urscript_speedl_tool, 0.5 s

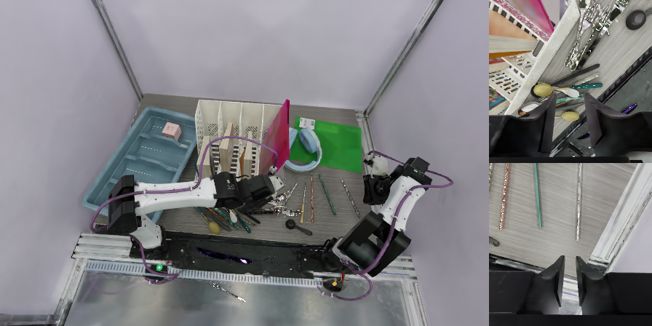R 452 833 355, -10 91 40, 97 1 23, 17. L 33 815 338, 36 83 42, 54 18 -82, 39. Camera 978, 1 86 51, 100 -2 0

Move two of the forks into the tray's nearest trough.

speedl(in_tool([0.000, 0.000, 0.000, 0.00, 0.00, 0.00]), a=5) # right
rq_move(203) # right
speedl(in_tool([0.002, 0.027, 0.060, -0.40, -0.18, 0.53]), a=5) # left
rq_move(147) # left
